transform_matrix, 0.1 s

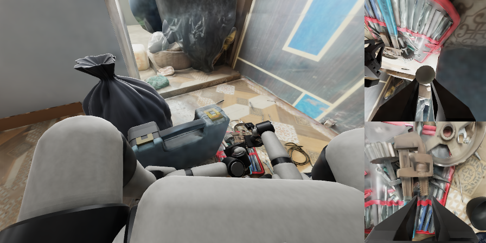R 496 -337 72, 26 -2 -96, 13 -99 5, 28. L 411 -181 147, 62 2 -78, -32 92 -24, 21. Base. Camera 60 60 733, 69 2 -73, 3 -100 0
right matrix: 0.956 0.127 0.264 0.496 0.136 -0.991 -0.017 -0.337 0.260 0.052 -0.964 0.072; gripper: 0.028
left matrix: -0.715 -0.322 0.620 0.411 -0.398 0.917 0.016 -0.181 -0.574 -0.235 -0.784 0.147; gripper: 0.021
base: 0.000 0.000 0.000

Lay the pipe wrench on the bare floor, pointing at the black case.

right matrix: 0.956 0.127 0.264 0.499 0.136 -0.991 -0.017 -0.336 0.260 0.052 -0.964 0.063; gripper: 0.029
left matrix: -0.716 -0.311 0.625 0.409 -0.399 0.917 0.000 -0.186 -0.574 -0.249 -0.780 0.153; gripper: 0.000
